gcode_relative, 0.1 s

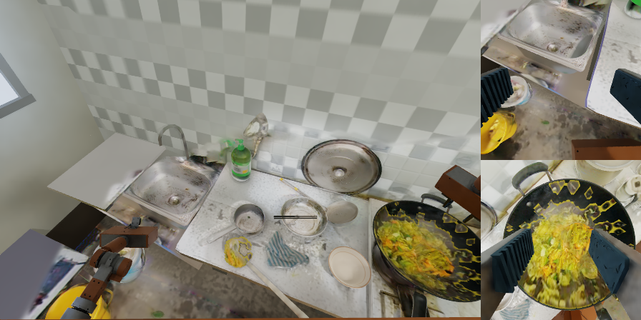R 452 -675 407, 18 -36 -92, -90 -44 -1, 51. L 520 374 203, 72 -1 -69, -2 -100 0, 88. Base. Camera 57 0 1017, 72 0 -70, 0 -100 0

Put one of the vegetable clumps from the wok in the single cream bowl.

T1 G91 G1 X-2.1 Y-5.9 Z-21.3 A1.6 B1.4 C-1.6 S49.6
M100 (base) 0.1 -0.1 0.0
